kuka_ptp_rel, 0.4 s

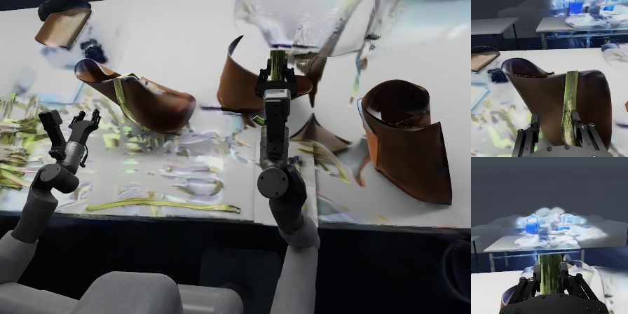R joints 46 12 -9 -123 30 62 -31, 544 -217 590, 97 -5 24, -5 -100 2, 25. L joints -52 82 46 -109 -94 17 32, 588 408 370, 98 8 -20, 9 -100 0, 44. Camera 151 -209 1021, 38 15 -91, 5 -99 -15

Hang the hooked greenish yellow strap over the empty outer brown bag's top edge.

R: PTP_REL {A1 2.99, A2 2.90, A3 1.29, A4 4.72, A5 -5.29, A6 -0.51, A7 -10.56}
R: GRIP(0.0)
L: GRIP(44.9)
